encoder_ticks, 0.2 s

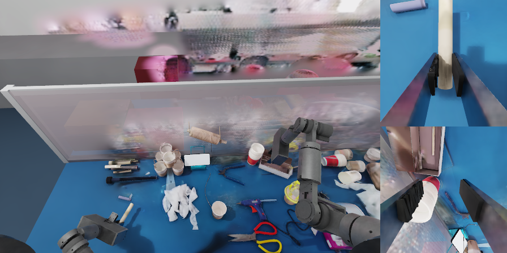R joints 127 -85 -59 -77 -18 100 92, 625 -421 157, 17 4 -99, -93 35 -14, 47. L joints 109 90 -65 -106 24 70 -22, 325 327 66, 41 -14 -90, -36 -93 -2, 15. Torso joints 194. Base. Camera 59 0 960, 71 1 -71, 0 -100 -1
3497,1081,1377,1177,1848,3190,3099,47,3291,3068,1313,843,2315,2839,1800,15,194,0,0,2048

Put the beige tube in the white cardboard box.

3512,1080,1370,1151,1840,3228,3095,48,3265,3072,1356,827,2330,2878,1840,10,194,0,0,2048
